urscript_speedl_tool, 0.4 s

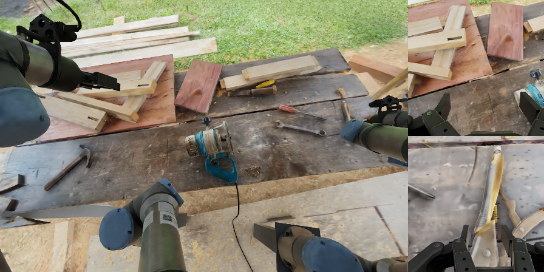R 623 749 368, -3 90 43, 100 0 8, 45. L -324 364 337, 10 88 46, 99 -3 -15, 88. Camera 784, -8 91 41, 100 9 0

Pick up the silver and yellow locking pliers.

speedl(in_tool([-0.002, 0.000, 0.035, 0.00, 0.00, 0.00]), a=5) # right
rq_move(124) # right
speedl(in_tool([0.000, 0.000, 0.000, 0.00, 0.00, 0.00]), a=5) # left
rq_move(0) # left
